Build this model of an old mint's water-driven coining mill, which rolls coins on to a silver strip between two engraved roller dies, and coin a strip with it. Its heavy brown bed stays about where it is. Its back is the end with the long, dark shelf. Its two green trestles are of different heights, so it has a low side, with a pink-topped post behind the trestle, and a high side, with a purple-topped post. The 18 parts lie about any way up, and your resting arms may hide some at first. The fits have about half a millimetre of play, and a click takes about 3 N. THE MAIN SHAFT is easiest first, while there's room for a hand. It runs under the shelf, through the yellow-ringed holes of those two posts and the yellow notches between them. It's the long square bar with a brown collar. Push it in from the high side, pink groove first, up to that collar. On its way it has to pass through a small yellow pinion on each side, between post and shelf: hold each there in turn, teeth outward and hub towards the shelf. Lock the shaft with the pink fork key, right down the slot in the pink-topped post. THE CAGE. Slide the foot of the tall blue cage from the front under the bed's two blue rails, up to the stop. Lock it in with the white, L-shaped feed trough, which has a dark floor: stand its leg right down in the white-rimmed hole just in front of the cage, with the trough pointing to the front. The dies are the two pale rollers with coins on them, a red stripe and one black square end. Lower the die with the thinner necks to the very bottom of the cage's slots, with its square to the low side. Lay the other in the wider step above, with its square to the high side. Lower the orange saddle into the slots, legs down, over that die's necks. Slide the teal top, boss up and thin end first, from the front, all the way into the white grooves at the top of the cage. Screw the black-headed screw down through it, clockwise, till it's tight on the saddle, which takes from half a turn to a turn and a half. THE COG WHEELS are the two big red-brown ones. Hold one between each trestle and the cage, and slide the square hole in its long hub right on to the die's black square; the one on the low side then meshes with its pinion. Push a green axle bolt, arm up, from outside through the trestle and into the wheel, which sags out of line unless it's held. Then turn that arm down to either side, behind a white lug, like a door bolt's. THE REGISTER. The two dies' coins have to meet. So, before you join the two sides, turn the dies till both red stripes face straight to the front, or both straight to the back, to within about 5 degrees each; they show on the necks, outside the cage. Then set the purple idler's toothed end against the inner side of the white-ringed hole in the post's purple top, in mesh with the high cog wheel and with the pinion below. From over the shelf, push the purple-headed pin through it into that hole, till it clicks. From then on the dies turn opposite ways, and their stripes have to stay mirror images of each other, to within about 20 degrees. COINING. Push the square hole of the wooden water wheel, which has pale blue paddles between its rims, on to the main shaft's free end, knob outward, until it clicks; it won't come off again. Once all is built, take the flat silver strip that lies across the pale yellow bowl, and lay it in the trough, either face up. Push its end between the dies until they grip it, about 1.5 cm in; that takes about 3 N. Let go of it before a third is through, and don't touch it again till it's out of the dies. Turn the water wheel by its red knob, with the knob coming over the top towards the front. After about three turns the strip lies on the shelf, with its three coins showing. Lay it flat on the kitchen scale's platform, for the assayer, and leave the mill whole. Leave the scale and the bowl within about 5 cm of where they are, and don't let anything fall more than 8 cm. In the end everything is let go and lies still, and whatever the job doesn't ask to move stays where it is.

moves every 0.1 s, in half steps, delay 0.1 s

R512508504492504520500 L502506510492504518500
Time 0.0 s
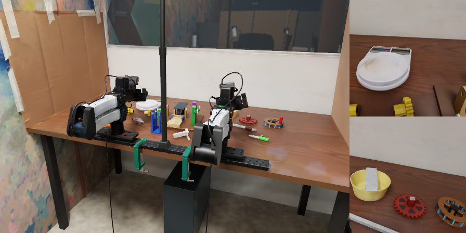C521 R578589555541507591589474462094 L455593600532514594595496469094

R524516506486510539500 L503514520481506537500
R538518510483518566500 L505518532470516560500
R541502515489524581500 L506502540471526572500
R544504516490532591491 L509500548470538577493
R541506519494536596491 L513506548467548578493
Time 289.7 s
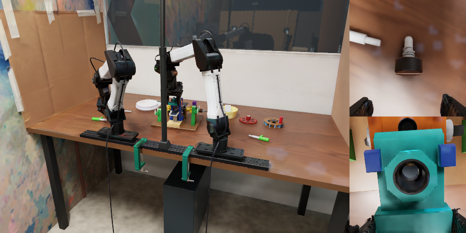C521 R503603577508597522595499468052 L415622589501591542600497502056

R505498513
R504498511
R504498511
R504498511
R505498513
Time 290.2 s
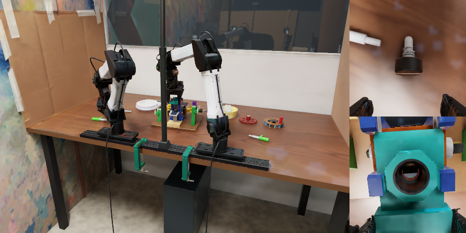C521 R504603580508597522595499468052 L415622589501591542600497502056

R505500513
R503500508
R503500509
R505500515
R505500513
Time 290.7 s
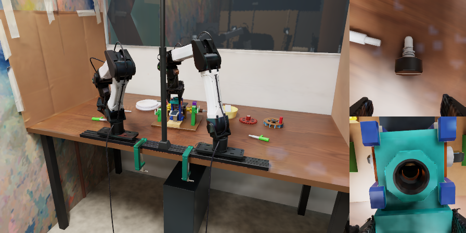C521 R505603582508598521595499469052 L415622589501591542600497502056

R503498509
R503496509504498499500
R503496509
R503496509
R503496509
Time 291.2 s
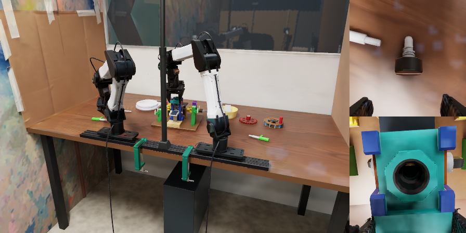C521 R505603583507598521595499469052 L415622589501591542600497502056

R503496509
R503496509
R503496509
R503496509
R503498509
R503498508
R503496508
R503498508
R503498508
R503498508
R503498508
R503498508
R503498508
R502500506502500499490 L506524511495502504500
R501500502 L511548519491504505500
R501500502500500500516 L511562519489502504500
R501500502500500500516 L506566511490496502500
R497480492500500500510 L498548511494492502500
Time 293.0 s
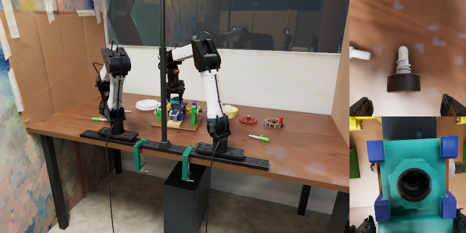C521 R505602585507597524595501469061 L416629593502591540600499498056

R488466468494500500500 L496534512497492503500
R488446455490500502500 L496518508497494503500
R495434451489502504500 L498510501
R518440455490508508500
R541448462493516509500
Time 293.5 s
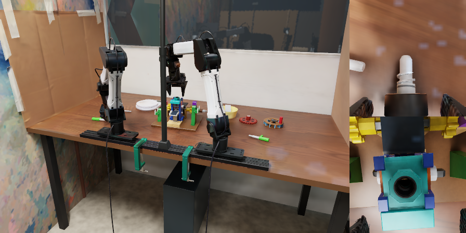C521 R507593586510596525595498469067 L415634595500592539600500500056

R542460464491516512500
R552472468492522513500
R557482469493524515500
R568490465490528514500
R543502459488520513500
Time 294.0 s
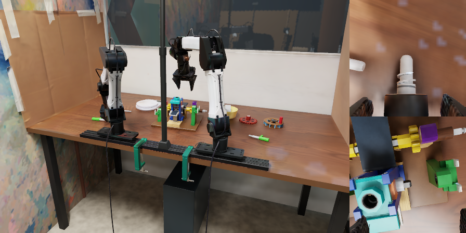C521 R521585587511596526590502457067 L415635595499592539600500501056

R540514458486520514500
R547522460485522516500
R561522463485528518500
R538516463486522516500
R533516461489520517500
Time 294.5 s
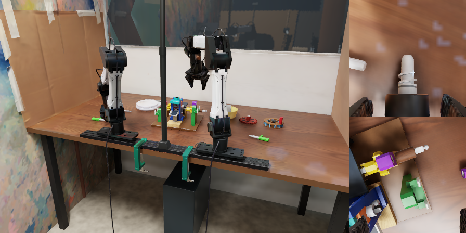C521 R537584588513596525581504442067 L415635595499592539600501502056

R538518463489522517500
R555520465490528519500
R532518465489522517500
R528520465490520519500
R533520467490522520500
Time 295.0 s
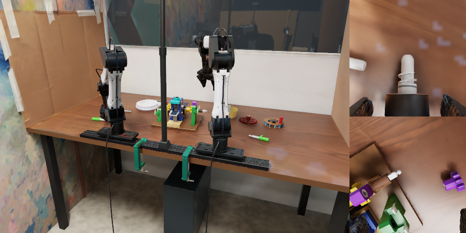C521 R552585589515596524571507430067 L415635595499592539600501502056

R549520470490528520500
R527518469490520519500
R520520474492520520500
R529522479495522521500
R543524482495526521500
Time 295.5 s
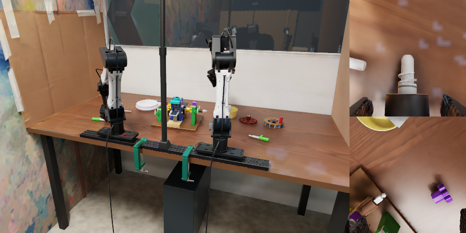C521 R566585589516596523558510419067 L415635595499592539600501502056

R520524480492520520500
R516528486490518520500
R525528493493520522500
R541526496496526523500
R521520494497520522500
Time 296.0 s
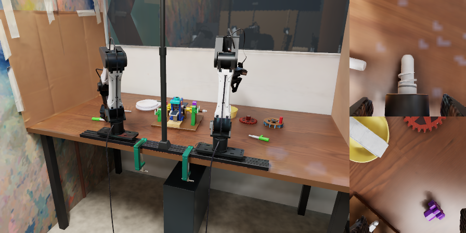C521 R581586588517596521544512411067 L415635595499592539600501502056

R518518498499518522500
R524518502499518522500
R540520505502522523500
R520522501499516522500
R510522503499514522500
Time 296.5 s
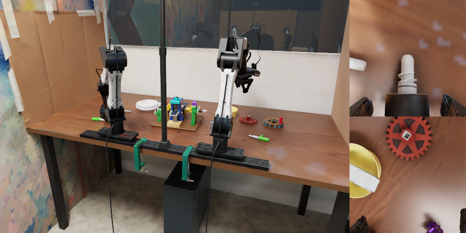C521 R596586589518596521530515406067 L415635595499592539600501502056

R504518505499512522500
R504520505499512522500
R502522499499512522500
R493522498499510522500
R484520502499508522500
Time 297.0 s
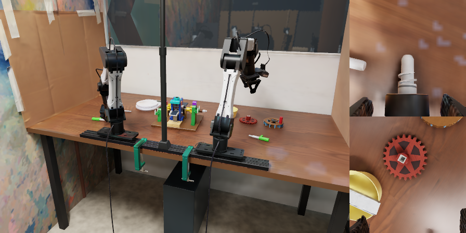C521 R606587590519596521522517404067 L415635595499592539600501502056

R480520503499506522500
R477522502499506522500
R477522502497506522500
R477520502499506522500
R475520503499504522500
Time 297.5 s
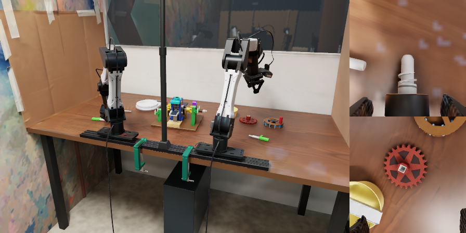C521 R611587590520596522519518403067 L415635595499592539600501502056

R470522498497504522500
R464520500497502520500
R460522500497502520500
R457522499497502520500
R457522499497502520500
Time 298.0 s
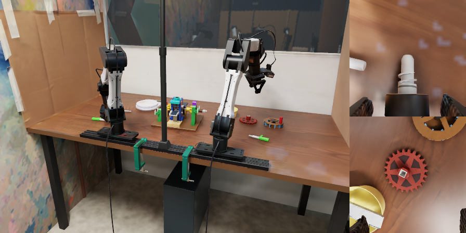C521 R613587591520596522517519403067 L415635595499592539600501502056

R457522499497500520500
R464520500498502518500
R473518501498502513500
R478514499497500510500
R485512499496498506500
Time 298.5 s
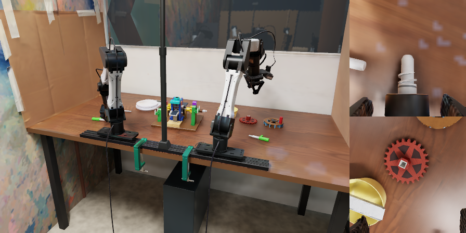C521 R610588590514597522514520403067 L415635595499592539600501502056

R490510497
R495508498
R499504496
hold
hold
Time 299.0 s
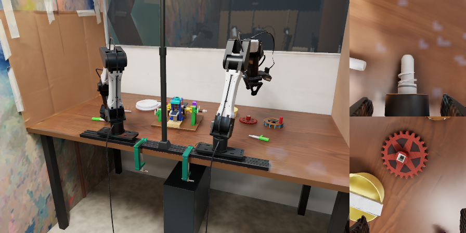C521 R608590590511597520514519403067 L415635595499592539600501502056

hold
L500500500500500500460
L500498500502500499460
L500500500500500500466
L500500500500500500472
L500500500500500500472
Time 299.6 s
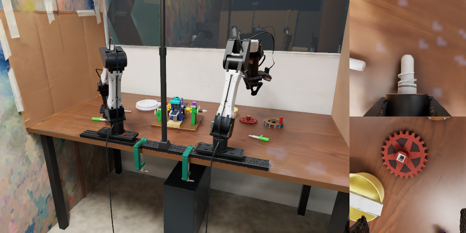C521 R608590590511597520514519403067 L415635595499592539600501502029

L500500500500500500472
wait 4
L500468500
L502438499
L520398508505494490490
L535368526514488484490
L568368531513480470490
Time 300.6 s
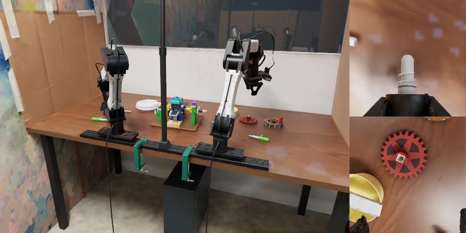C521 R608590590511597520514518403067 L419627590504594533600496502029

L596380525505470456490
L617396517493464445490
L626402512487460441490
L631406510477460442490
L636408506468460441490
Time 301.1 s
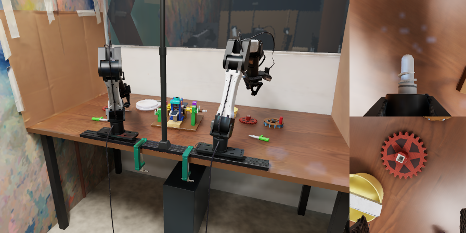C521 R608590590511597520515518403067 L441608591526592528594470513029

L638410505457458445490
L639412501448458451490
L638412499440456458490
L639410497434456464490
L638412495428454471490
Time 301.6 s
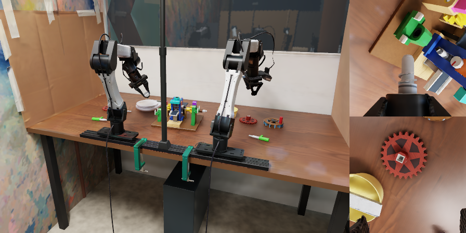C521 R608590590511597520515518403067 L469593590549587507579453539029

L638414495424452478490
L638422495421450486490
L639428497417450494490
L618460502427454499490
L596490508439458501490
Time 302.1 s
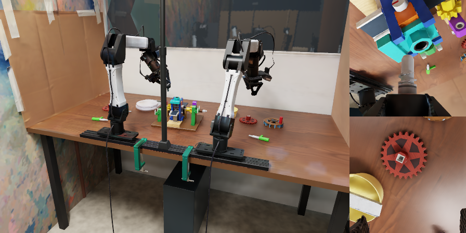C521 R608590590511597520515518403067 L498581590558579480562473573029

L555522512449468506490
L533536522460476506490
L517522517474486503490
L511502513487490498490
L508486510497494497490
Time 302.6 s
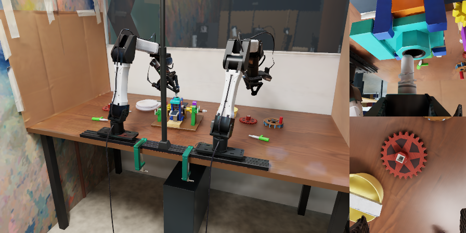C521 R608590590511597520515518403067 L507588590558574466552499586029

L506484511499494496490
L504484511499494498490
L504484511499494498490
L504486511
L500492506
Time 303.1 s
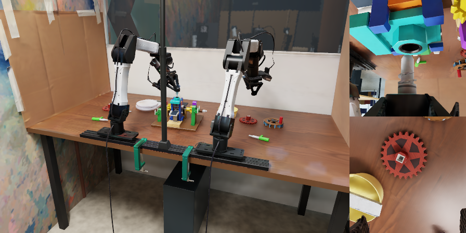C521 R608590590511597520515518403067 L508587591559573466550499586029

L498498505
hold
hold
hold
hold
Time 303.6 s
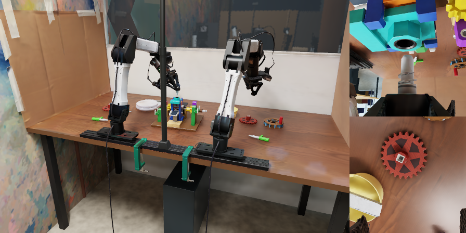C521 R608590590511597520515518403067 L508586592560573467549499587029

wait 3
L497504499
L495508498497502499490
L496508495
L498508494499504496490
L500508494
L497508492
L497518491
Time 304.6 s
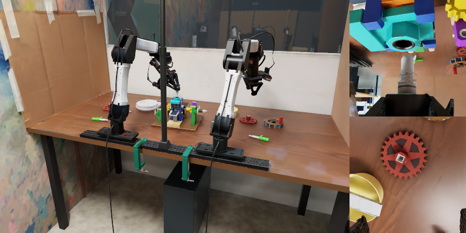C521 R608590590511597520515518403067 L508586593561572467549499587029

L494526489496504501490
L494532489
L495532493
L496532495
L496528495
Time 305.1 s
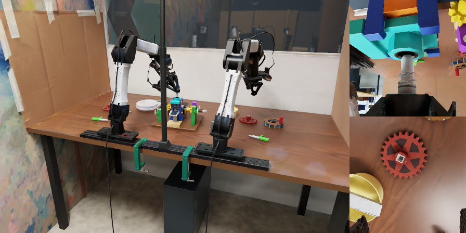C521 R608590590511597520515518403067 L508589592561571465550500587029

L496528495
L496526495
L496526495
L496524495
L497522497
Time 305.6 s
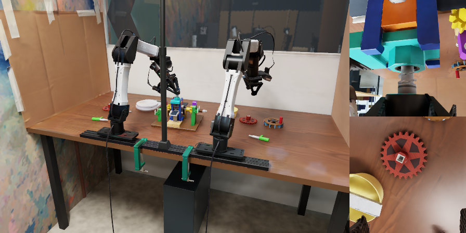C521 R608590590511597520515518403067 L508592592561571465550500587029

L497520499501500502490
L497518497
L496516495
L496512495
L496512495
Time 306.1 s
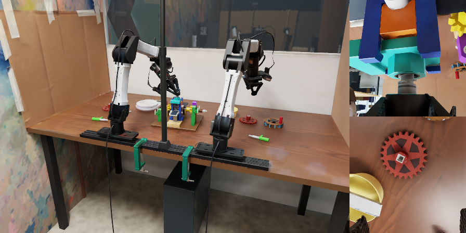C521 R608590590511597520515518403067 L508593593561571465550500587029

L496512495
L496510495
L495508498
L496504499
hold
